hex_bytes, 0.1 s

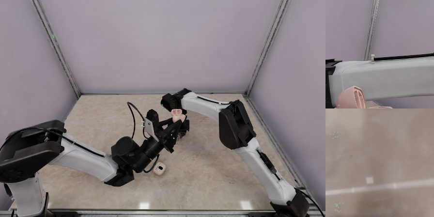R 65 662 532, 0 100 0, 99 0 -12, 25. L 37 400 381, 69 -32 65, 62 -22 -76, 20. Camera 674, -1 67 75, 100 2 0

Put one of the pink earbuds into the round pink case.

8027FC7FC800800800BA4800800800800800800FFF
